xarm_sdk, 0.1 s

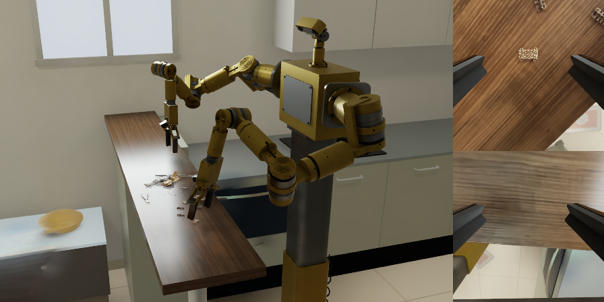R 433 -454 44, 2 1 -100, 5 -100 -1, 91. L 503 191 37, 18 -20 -96, -76 -65 0, 91. Camera 946 1674 835, -33 -88 -34, -94 35 0
right.set_servo_cartesian([433.3, -454.3, 44.3, -179.4, -1.3, 2.9])
right.set_gripper_position(850)
left.set_servo_cartesian([502.7, 190.6, 36.7, -179.8, -15.5, -49.6])
left.set_gripper_position(850)

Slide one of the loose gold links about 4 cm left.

right.set_servo_cartesian([433.5, -454.5, 44.4, -179.4, -1.4, 2.9])
left.set_servo_cartesian([502.7, 188.2, 38.8, -179.8, -15.8, -49.8])
